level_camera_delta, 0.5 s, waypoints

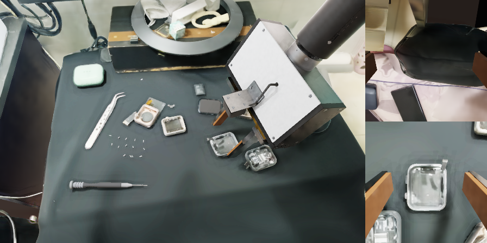R 71 395 203, -40 91 -14, -34 0 94, 53. L -434 352 33, -7 96 28, 98 1 20, 74. Camera 433, 0 87 50, 100 0 0

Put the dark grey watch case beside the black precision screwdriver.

R501516500500500500501
